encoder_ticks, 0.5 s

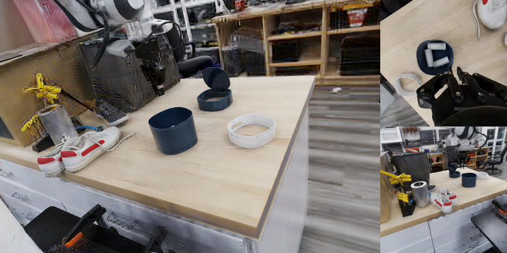R joints 4 15 6 -120 -3 134 37, 571 101 168, -1 0 -100, 45 89 0, 20. Camera -24 -415 431, 72 52 -47, 48 -85 -21
2095,2219,2116,685,2017,3574,2475,20

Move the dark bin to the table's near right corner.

2109,2268,2114,642,2007,3675,2479,20
